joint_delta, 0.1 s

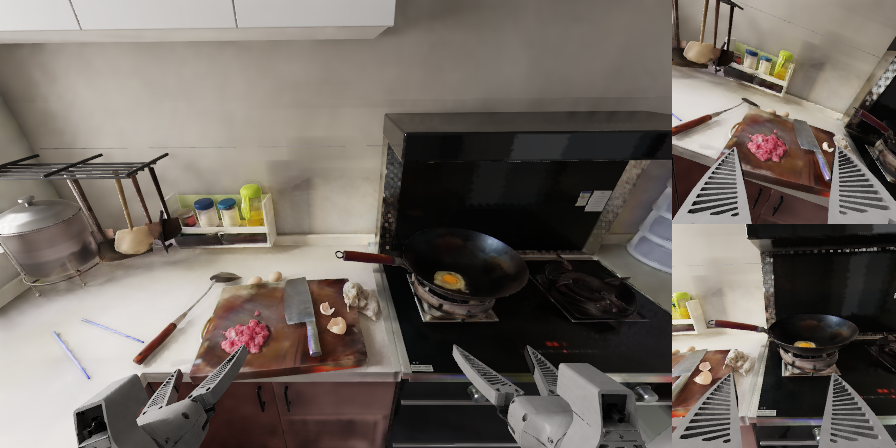R joints -128 3 7 -164 6 -16 6, 350 -250 242, 94 2 -35, 0 -100 -4, 119. L joints 126 -18 -8 -163 -17 24 -13, 344 257 222, 92 0 -38, 14 -93 34, 119. Base. Head 0 30. Camera 46 24 684, 87 1 -50, 0 -100 -1

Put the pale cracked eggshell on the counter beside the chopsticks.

L500500500500500500500499 B509496500
